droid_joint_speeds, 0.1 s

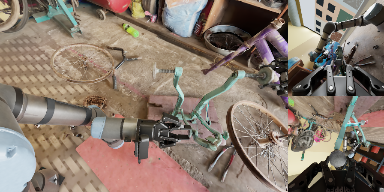R joints -87 -129 -50 -183 168 -22, 595 -287 406, -26 97 1, -91 -24 -34, 66. L joints -115 -116 -127 62 40 -300, 348 -80 303, 27 -96 0, -48 -13 -87, 40. Camera 152 4 751, 54 19 -82, 33 -94 -1

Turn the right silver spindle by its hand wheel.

[0.00, -0.03, 0.04, -0.09, 0.01, 1.78, 0.71, 0.00, -0.01, 0.00, 0.03, 0.00, 1.77, 0.55]
